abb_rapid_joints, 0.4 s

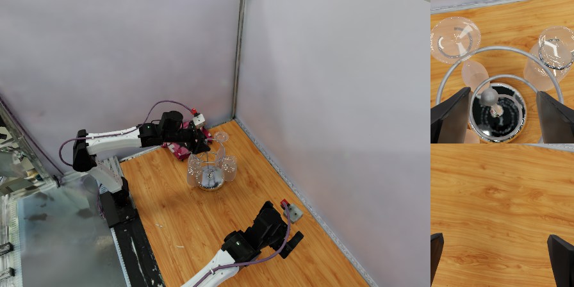R joints 11 90 89 -28 4 0, 455 -222 302, 86 12 -49, 15 -99 3, 93. L joints -11 74 69 -16 0 1, 407 232 306, 92 -17 -36, -18 -98 0, 55. Camera 88 -442 1174, 31 57 -76, 88 -47 0
T_ROB_R: MoveAbsJ [11.4,89.7,88.9,-27.9,3.6,-0.4], vmax, fine, tool0;
T_ROB_R: g_MoveTo 92.6;
T_ROB_L: MoveAbsJ [-10.5,73.7,69.0,-15.6,-0.1,0.7], vmax, fine, tool0;
T_ROB_L: g_MoveTo 54.8;

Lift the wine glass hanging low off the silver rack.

T_ROB_L: MoveAbsJ [-18.3,69.8,77.9,-34.7,-11.2,-9.9], vmax, fine, tool0;
T_ROB_L: g_MoveTo 81.4;
